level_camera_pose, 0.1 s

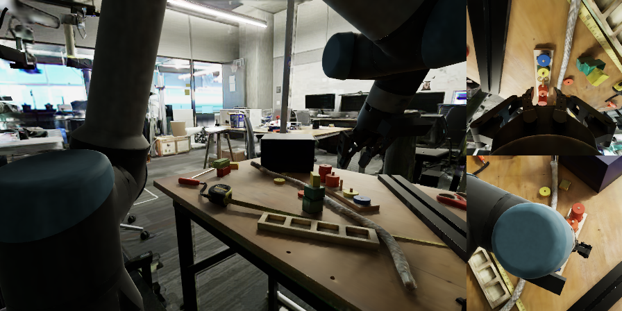R 298 145 574, -10 88 46, -98 -1 -20, 45. Camera 250, 0 21 98, 100 2 0
R575536393490588546402499480045

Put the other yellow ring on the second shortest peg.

R575535393491588546402500480045
